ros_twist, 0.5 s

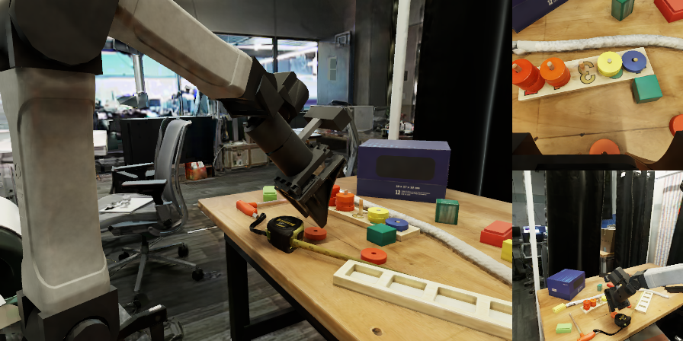R 394 80 37, 66 -13 -74, -21 -98 -2, 49. Camera 14 -326 234, 54 82 -20, 83 -55 -2

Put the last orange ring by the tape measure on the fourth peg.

twist: {linear: {x: 0.000, y: -0.001, z: -0.025}, angular: {x: -0.01, y: 0.06, z: 0.00}}
gripper: {position: 0.049}
